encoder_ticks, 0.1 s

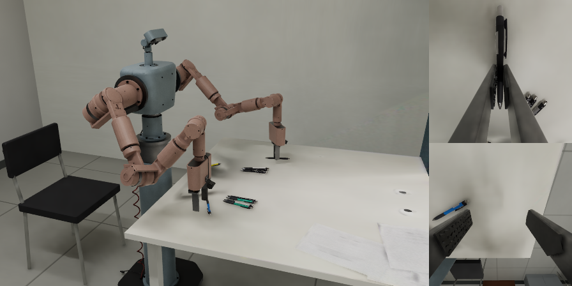R joints -52 65 89 -103 31 139 9, 427 -414 107, 1 0 -100, 0 -100 0, 82. L joints -138 -101 103 -61 -3 106 -49, 579 323 39, 4 -2 -100, 52 -85 4, 8. Camera 944 -1676 852, -32 88 -34, 94 34 0
1453,2793,3065,873,2396,3626,2149,82,481,902,3221,1358,2011,3259,1485,8

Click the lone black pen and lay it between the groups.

1453,2796,3064,870,2395,3628,2152,82,397,901,3140,1439,1890,3310,1419,0
